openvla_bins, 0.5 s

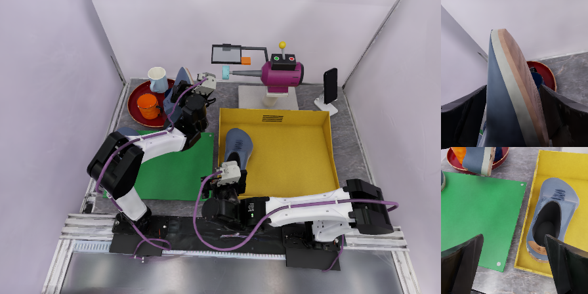R -6 95 773, -23 -70 68, 97 -15 17, 83. L -131 -212 864, -25 -85 46, 83 6 56, 70. Camera 903, 2 -50 -86

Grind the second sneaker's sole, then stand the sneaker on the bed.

146 116 123 118 141 138 255 116 139 133 90 72 126 97
